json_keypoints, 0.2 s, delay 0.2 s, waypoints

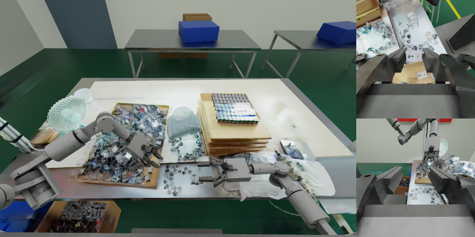R 424 -100 201, -1 99 -12, 100 1 0, 54. L 511 99 126, -10 -57 -81, -94 32 -10, 33. Base. Camera 105 2 851, 71 0 -71, 1 -100 1
{"right": {"points": [424.4, -218.9, 215.4, 386.4, -100.0, 201.3, 460.6, -99.5, 201.6]}, "left": {"points": [523.6, 168.1, 223.8, 486.3, 107.9, 123.3, 536.6, 91.1, 128.9]}, "base": [0.0, 0.0, 0.000]}

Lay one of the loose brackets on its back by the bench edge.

{"right": {"points": [422.1, -203.4, 202.9, 384.4, -84.5, 189.1, 458.2, -83.9, 189.3]}, "left": {"points": [506.3, 173.8, 219.3, 470.7, 96.5, 131.4, 516.6, 84.0, 136.8]}, "base": [-0.4, 0.0, 0.000]}
